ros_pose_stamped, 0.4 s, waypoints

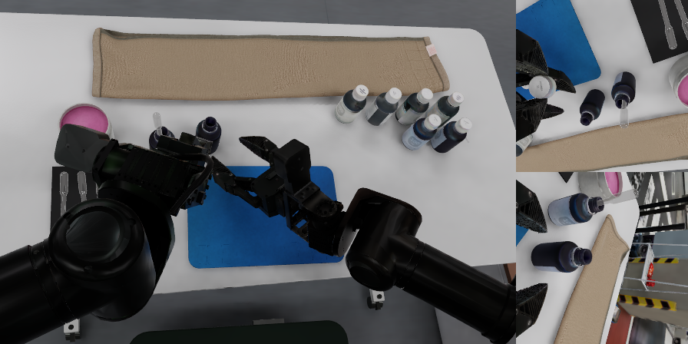R 504 93 71, 73 51 -45, 57 -82 0, 62. L 421 153 189, 41 -29 -87, 83 -27 48, 27. Camera 147 209 855, 36 -20 -91, -8 -98 18
right_pose: {position: {x: 0.5044, y: 0.0928, z: 0.0714}, orientation: {x: -0.813, y: -0.255, z: -0.499, w: 0.158}}
right_gripper: {position: 0.0617}
left_pose: {position: {x: 0.4206, y: 0.1528, z: 0.1891}, orientation: {x: 0.793, y: 0.552, z: 0.087, w: 0.242}}
left_gripper: {position: 0.0268}

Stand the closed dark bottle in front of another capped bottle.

right_pose: {position: {x: 0.5493, y: 0.1264, z: 0.0451}, orientation: {x: -0.813, y: -0.253, z: -0.499, w: 0.161}}
right_gripper: {position: 0.0623}
left_pose: {position: {x: 0.4218, y: 0.1538, z: 0.1901}, orientation: {x: 0.792, y: 0.554, z: 0.088, w: 0.242}}
left_gripper: {position: 0.0165}
